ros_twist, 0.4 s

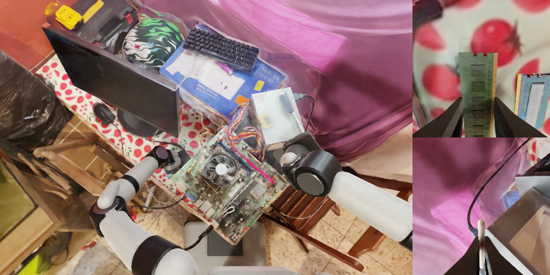R 358 -147 500, 62 -45 -64, -26 66 -71, 4. L 389 220 18, 0 -1 -100, -44 90 -1, 26. Camera 138 97 1198, 30 1 -95, 1 -100 -1

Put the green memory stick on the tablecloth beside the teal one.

right_twist: {linear: {x: 0.001, y: 0.000, z: 0.001}, angular: {x: 0.00, y: 0.00, z: 0.00}}
right_gripper: {position: 0.000}
left_twist: {linear: {x: 0.000, y: -0.001, z: -0.002}, angular: {x: -0.01, y: 0.01, z: 0.00}}
left_gripper: {position: 0.018}
